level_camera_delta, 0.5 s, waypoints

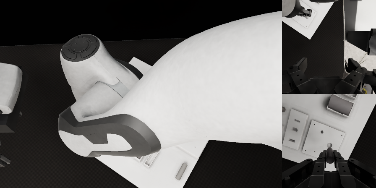R -105 670 293, 0 100 0, -21 0 -98, 15. L -243 449 167, 1 100 0, 2 0 -100, 85. Camera 771, 0 87 50, 100 0 0

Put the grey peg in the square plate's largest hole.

R501525500500500500485
